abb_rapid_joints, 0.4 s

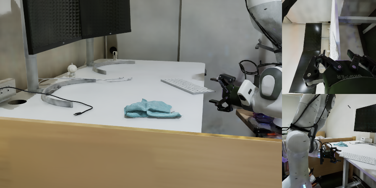R joints -3 23 48 -161 -88 72 87, 353 -4 6, 64 -77 1, -2 -2 -100, 88. Camera 665 1251 315, -1 -97 -25, -100 1 1
MoveAbsJ [-3.2,22.5,47.9,-160.9,-88.4,72.4,87.5], vmax, fine, tool0;
g_MoveTo 88.1;

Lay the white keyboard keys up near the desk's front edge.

MoveAbsJ [-4.1,21.3,48.3,-161.9,-90.0,74.0,88.4], vmax, fine, tool0;
